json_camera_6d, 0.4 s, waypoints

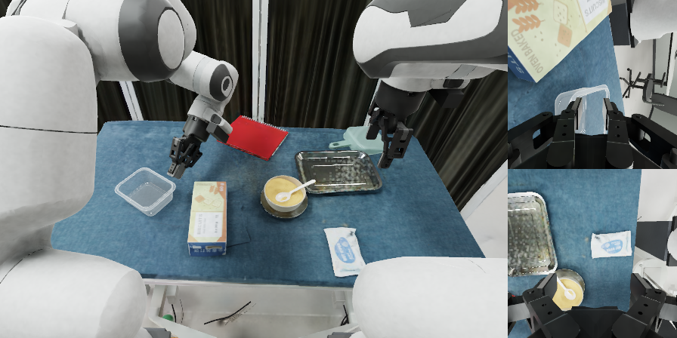R 254 -40 604, -3 72 69, -3 69 -72, 85. L -216 5 817, -43 90 -10, -27 -23 -93, 26. Camera 686, 2 -71 -71
{"right": {"position": [0.254, -0.040, 0.604], "rotation": [0.999, 0.036, -0.002, -0.026, 0.689, -0.724], "gripper": 0.085}, "left": {"position": [-0.216, 0.005, 0.817], "rotation": [0.863, 0.371, -0.343, -0.271, -0.234, -0.934], "gripper": 0.026}}

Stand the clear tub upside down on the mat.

{"right": {"position": [0.254, -0.040, 0.604], "rotation": [0.999, 0.036, -0.002, -0.026, 0.689, -0.724], "gripper": 0.085}, "left": {"position": [-0.246, -0.023, 0.853], "rotation": [0.848, 0.390, -0.359, -0.284, -0.238, -0.929], "gripper": 0.026}}
